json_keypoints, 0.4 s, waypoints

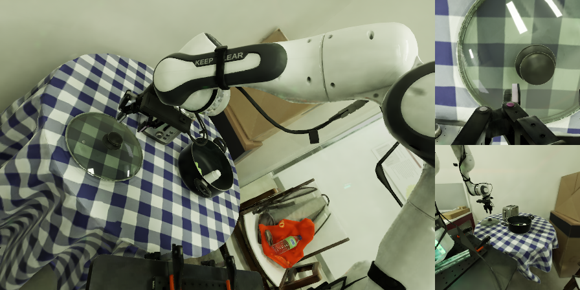R 540 253 132, 0 1 -100, 2 100 1, 60. Camera 18 512 612, 62 -64 -46, -15 -67 73
{"arm": {"points": [540.2, 251.8, 251.6, 539.5, 212.4, 131.4, 541.1, 292.7, 131.8]}}

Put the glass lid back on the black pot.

{"arm": {"points": [538.7, 249.2, 176.0, 537.5, 203.4, 55.9, 539.6, 295.4, 56.0]}}
